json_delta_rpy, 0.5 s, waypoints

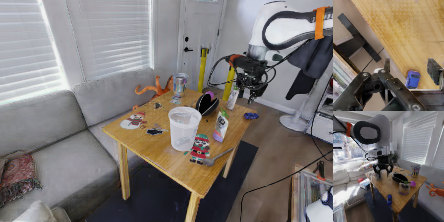R 412 -111 134, -1 6 -100, 79 -61 -4, 58. Camera 348 604 468, 46 -71 -53, -83 -55 2

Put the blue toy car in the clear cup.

{"arm": {"position": {"x": -86.4, "y": -142.8, "z": -54.3}, "rotation": {"roll": 9.5, "pitch": -10.2, "yaw": -11.2}, "grip": 0.65}}
